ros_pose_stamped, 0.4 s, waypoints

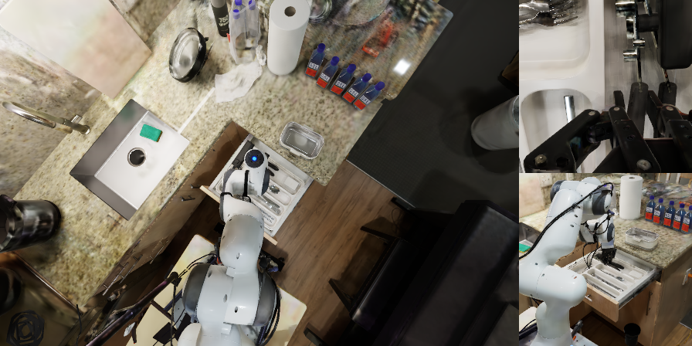R 623 209 52, 8 -1 -100, 99 -10 8, 24. Camera 503 132 1082, 8 6 -99, 51 -86 -1
pose: {position: {x: 0.6229, y: 0.2088, z: 0.0517}, orientation: {x: 0.740, y: 0.671, z: 0.028, w: 0.032}}
gripper: {position: 0.0239}

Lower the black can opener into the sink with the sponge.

pose: {position: {x: 0.6195, y: 0.2092, z: 0.0813}, orientation: {x: 0.744, y: 0.667, z: 0.028, w: 0.032}}
gripper: {position: 0.0002}
